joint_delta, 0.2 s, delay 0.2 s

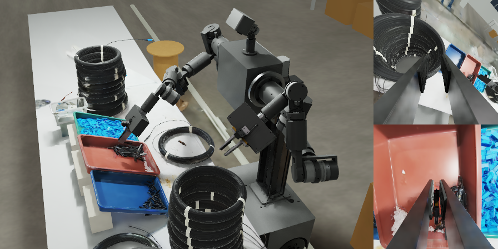R joints 162 -108 13 51 27 -74 -105, 599 -53 150, 67 6 -74, -3 -99 -10, 7. L joints -18 16 108 113 -101 -129 109, 335 491 419, 77 -3 -64, 32 -84 43, 18. Camera 830 1476 1274, -28 -78 -56, -94 34 0

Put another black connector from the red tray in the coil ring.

R478498509562553407633495 L500500500500500500500499
